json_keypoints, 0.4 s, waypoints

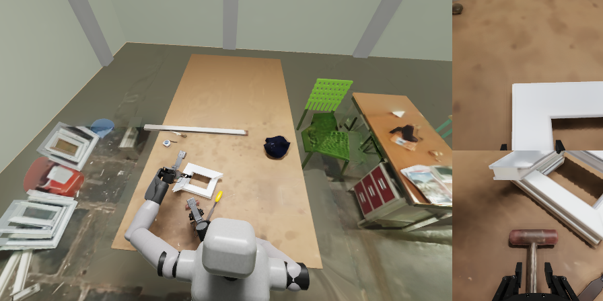R 323 230 69, 61 36 -70, 50 -87 -1, 31. L 570 343 82, 52 -14 -85, -26 -96 0, 69. Camera -84 29 1221, 62 3 -79, 8 -100 2
{"right": {"points": [249.6, 187.3, 153.1, 310.8, 252.4, 69.0, 335.9, 208.3, 68.6]}, "left": {"points": [508.2, 359.3, 184.0, 558.2, 299.4, 82.3, 581.9, 385.7, 82.6]}}

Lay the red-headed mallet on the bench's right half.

{"right": {"points": [265.1, 191.3, 114.6, 325.9, 256.2, 30.2, 351.5, 212.8, 30.2]}, "left": {"points": [499.6, 362.1, 223.6, 550.2, 302.6, 121.9, 573.6, 389.9, 122.7]}}
